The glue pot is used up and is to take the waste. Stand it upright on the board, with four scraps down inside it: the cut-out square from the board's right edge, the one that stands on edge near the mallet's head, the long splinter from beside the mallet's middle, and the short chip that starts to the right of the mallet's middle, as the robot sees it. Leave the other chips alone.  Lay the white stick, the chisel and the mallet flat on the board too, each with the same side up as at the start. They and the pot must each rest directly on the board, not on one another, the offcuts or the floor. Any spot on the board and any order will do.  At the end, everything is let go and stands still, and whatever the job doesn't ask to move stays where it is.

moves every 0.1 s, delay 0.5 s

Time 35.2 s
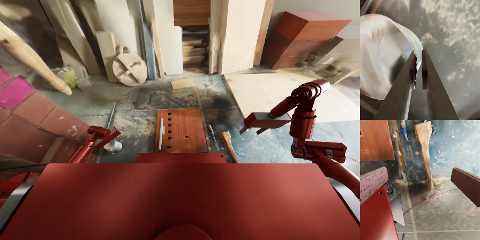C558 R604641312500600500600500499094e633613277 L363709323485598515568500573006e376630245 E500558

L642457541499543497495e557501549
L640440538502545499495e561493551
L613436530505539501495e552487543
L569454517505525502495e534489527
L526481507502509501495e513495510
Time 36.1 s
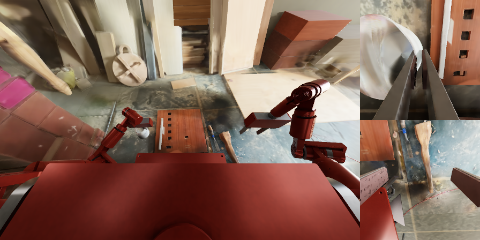C558 R604641311500600500600500498094e633613277 L435684342501598520600499501006e404628269 E500558

L509504497500502500495e504501498
L532516491499510500495e514502496
L560528482498519500495e527502495
L581533472498525500495e537501492
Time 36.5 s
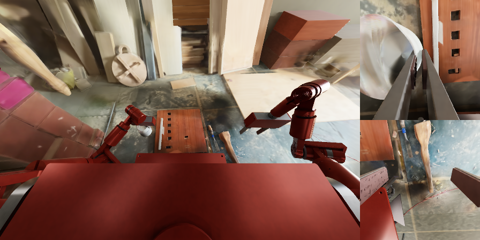C558 R602643309500600500600500498094e630615274 L435683341501598520600500496006e404629270 E500558

L592531464499530499495e543498491
L592527460500530499495e543496490
L582520462501527499495e539494491
L565511469502522499495e532493492
L538504481502513499495e518496495
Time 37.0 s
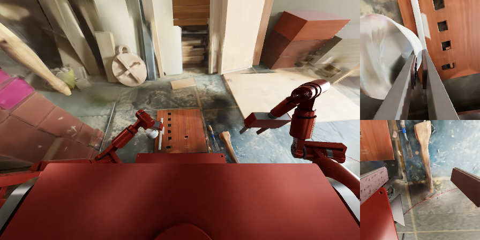C558 R602643309500600500600500498094e630615274 L453691336504598518597501476006e412629269 E500558

L514501493500505499495e507498498
L502500499
hold
hold
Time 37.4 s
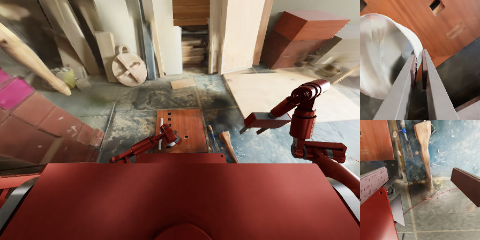C558 R602643309500600500600500498094e630615274 L489702320512598515578500438006e428628265 E500558

hold
hold
L501506499
L501512499
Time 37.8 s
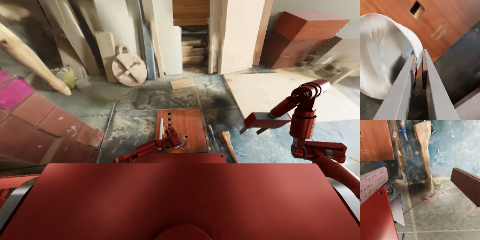C558 R602643309500600500600500498094e630615274 L496703316514598515573500431006e432627264 E500558

L500513499
L500509499
L500506500
L500505500
L500504500e496499505
L500501500501500500522e496499505
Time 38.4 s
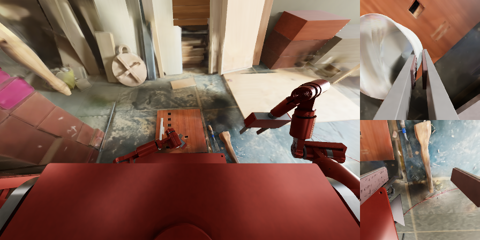C558 R602643309500600500600500498094e630615274 L496706316514598515572500431006e432627264 E500558

L500499500501500500522
L499500500500500500511
hold
hold
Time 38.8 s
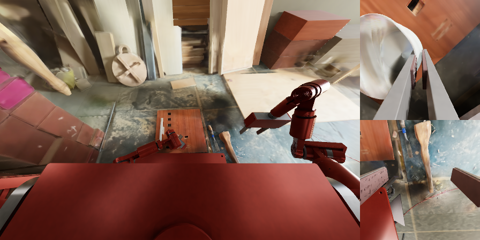C558 R602643309500600500600500498094e630615274 L496709316515598515572500431006e432627264 E500558

hold
L500494500500500500518
L500488500500500500518
L500487500500500500506
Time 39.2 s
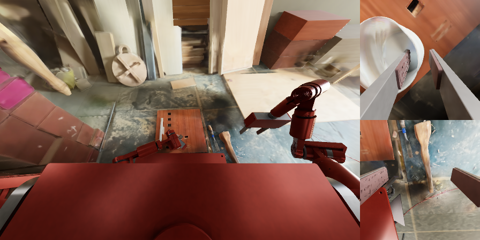C558 R602643309500600500600500498094e630615274 L497709316515598516572500431027e431627265 E500558

L500486500
L500486500
L500493500
L500492500
L500487500
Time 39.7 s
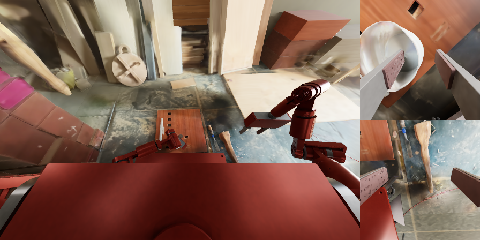C558 R602643309500600500600500498094e630615274 L497706316515598516572500431045e431627265 E500558

L500486500
L500487500
L500487500
L500492500
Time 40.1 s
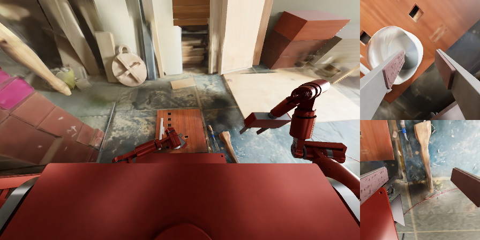C558 R602643309500600500600500498094e630615274 L497701316515598516573500431045e431627265 E500558

L500498500
hold
hold
R499501501e500500499
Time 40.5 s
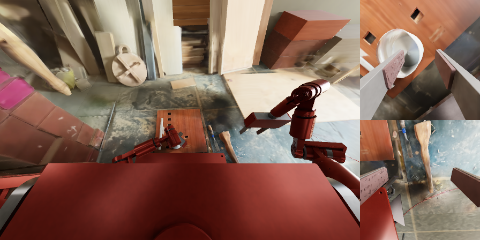C558 R602643309500600500600500498094e630615274 L496696316515598516573500431045e431627265 E500558

R498506503501500501500e500502496
R495512507502499502500e501505492
R493518509502499503500e501507489
R493523511503500504500e501510485
R493528513504500504500e501511482
R492532514505499504500e502511479
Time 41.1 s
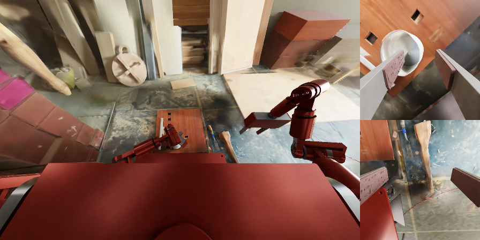C558 R601643309499600501600501498094e630615274 L496694316515598516573500431045e431627265 E500558

R493536514505499504500e502512477
R495539514506499503500e502512474
R498542512506499502500e502511471
R500544509507499502500e503511469
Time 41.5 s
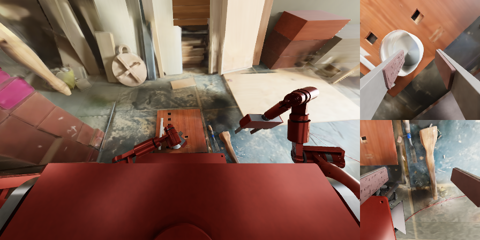C558 R598652314494600505600506499094e630619268 L496694316515598516573500431045e431627265 E500558

R503545507508499501500e503510467
R506544504508499500500e503508468
R507543500507499499500e502506468
R509541497507498498500e502504470
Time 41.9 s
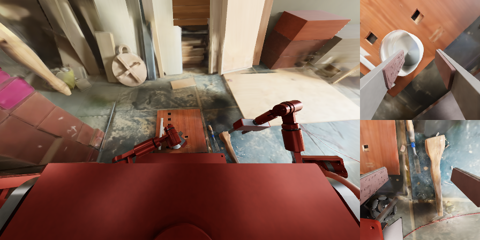C558 R595668320488598514599511502094e631624258 L496694316515598516573500431045e431627265 E500558

R511539494507497497500e503503469
R512536491507497497500e502501470
R511532489507497497500e502500471
R511528488506497497500e502499475
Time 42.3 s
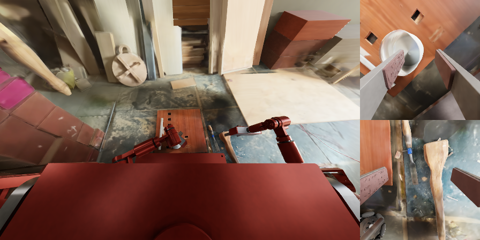C558 R600685326487596525599512506094e635626247 L499692318515598516573500432045e434625267 E500558

R510524488505497497500e502498479
R508519488504498497500e501498482
R507514489503498497500e501498485
R505510492503498498500e501498489
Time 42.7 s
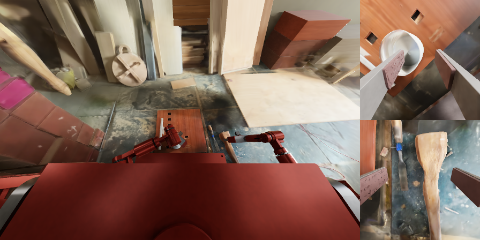C558 R604701324489593535599507511094e636627234 L499692318515598516573500432045e434625267 E500558

R503506496e501499494
R501502498e500500498
hold
hold
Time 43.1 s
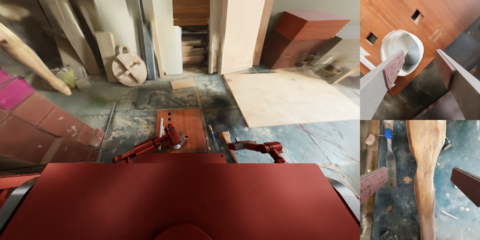C558 R608711319492590542599502515094e637626226 L499692318515598516573500432045e434625267 E500558

hold
hold
R500506500500500500480
R500512500500500500480
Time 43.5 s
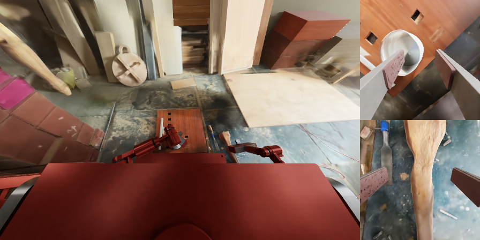C558 R609713317493590543599500516094e637626223 L499692318515598516573500432045e434625267 E500558

R499513500500500500493
R499513500
R500513500
R500512500
R500513500
R499513500
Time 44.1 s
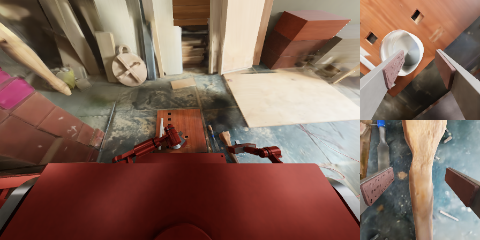C558 R610717317493590543599500516076e636627223 L499692318515598516573500432045e434625267 E500558

R499513500
R499513500
R500509500
R500507500
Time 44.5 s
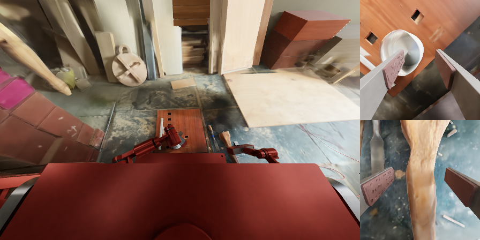C558 R610722317493590543599500516075e635628224 L499692318515598516573500432045e434625267 E500558

R499504500500499500460
R499500500500499500460
R500499501500500500460
R500500500500500500460
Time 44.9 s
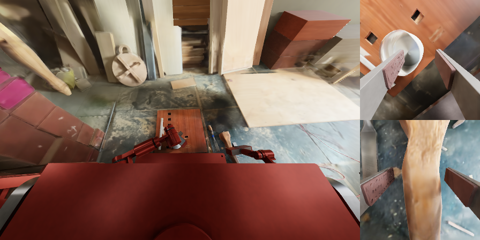C558 R610728317493590543599500516075e633629225 L499692318515598516573500432045e434625267 E500558

R500500500500500500460
R500499501500500500460
R500493500
R500488500
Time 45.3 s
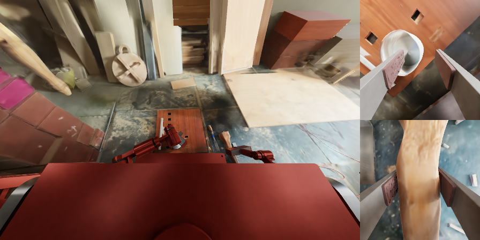C558 R610730316493590543598499517046e633629226 L499692318515598516573500432045e434625267 E500558

R500486500
R501486501
R500486501
R500486501
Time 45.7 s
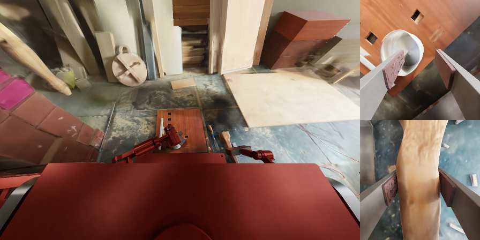C558 R609729316493590543598500518046e633629226 L499692318515598516573500432045e434625267 E500558

R500486501
R501486501
R501486501
R500486501
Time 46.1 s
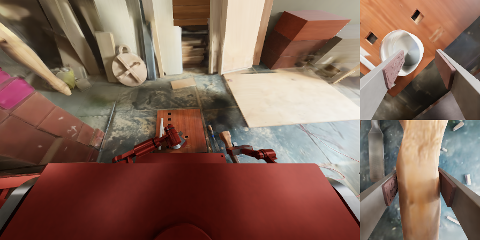C558 R609724316493590542598500518046e634628224 L499692318515598516573500432045e434625267 E500558

R500485501
R500486501
R501493500
hold
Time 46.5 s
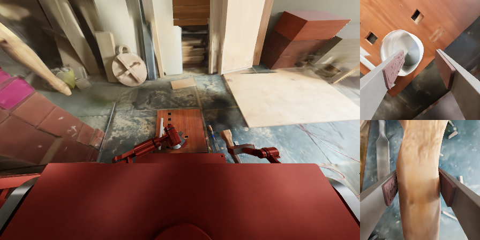C558 R609718316493590542598500518046e636627223 L499692318515598516573500432045e434625267 E500558

hold
R500498502
R500499502
hold
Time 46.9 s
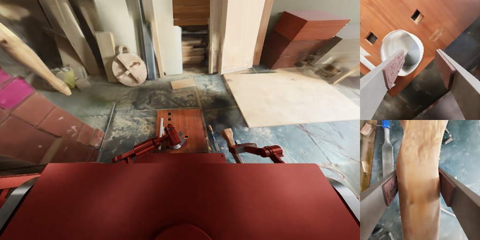C558 R609713316493590542598500518046e638626223 L499692318515598516573500432045e434625267 E500558

hold
hold
B499500505
B498502511
B497503515
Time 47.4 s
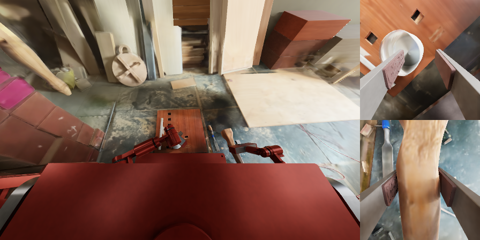C558 R609713316493590542598500518045e638626222 L499692318515598516573500432045e434625267 E500558

B496504518
B495505519
B495505519
B495505520
B495505520
B495505520
B495505520
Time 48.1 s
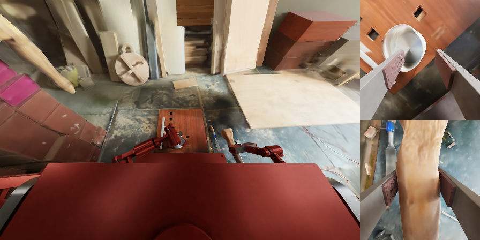C558 R609713316492590542598500518045e638626223 L498692318515598516574500432045e433625266 E500558

B495506520
B496506520
B496506520
B496505519
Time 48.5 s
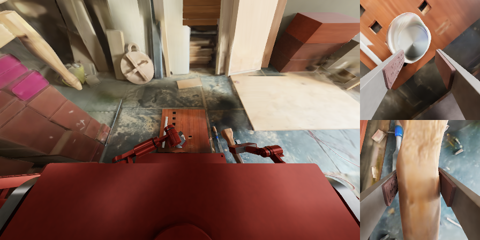C558 R610711317493590543599500517045e637624223 L499691321515598516572500431045e434623270 E500558

B495505520
B495505520
B495505520
B495505520
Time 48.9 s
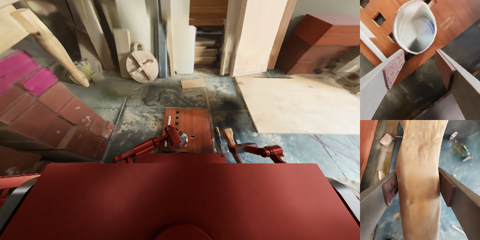C558 R606709323493590543598500518045e634622229 L495689325515598516573500432045e430621274 E500558

B495505520
B495506519
B496506519
B496506520
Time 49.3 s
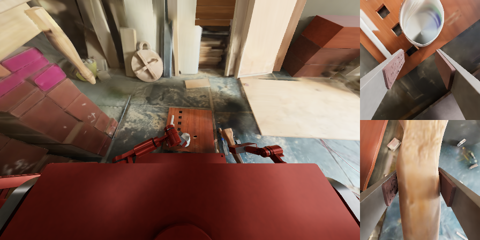C558 R605711319492590542598500519045e635624226 L495691319514598516574500433045e431623267 E500558

B496505520
B495505520
B495505520
B495505520
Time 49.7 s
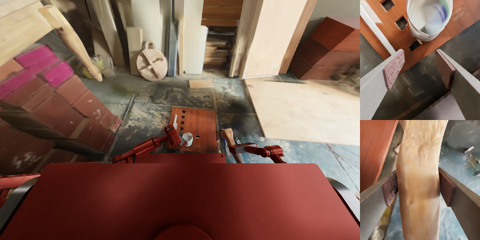C558 R605711319492590542598500519045e635624226 L495691319514598516574500433045e431623267 E500558

B495505520
B496506519
B496506519
B496506520
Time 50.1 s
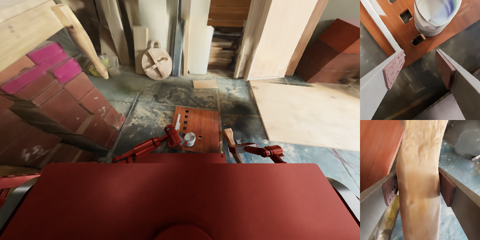C558 R607708315494590543599500516045e634621221 L497688320515598516572500430045e431620270 E500558

B495505520
B495505520
B495505520
B496505520
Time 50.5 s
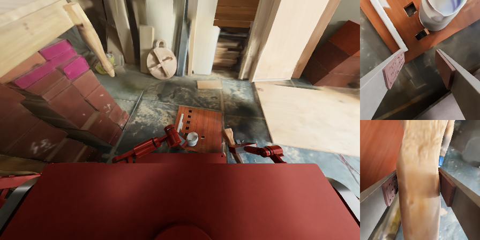C558 R608711317493590543598500517045e636623223 L497690320515598516573500432045e432623269 E500558

B496506520
B496506520
B496506520
B495505519
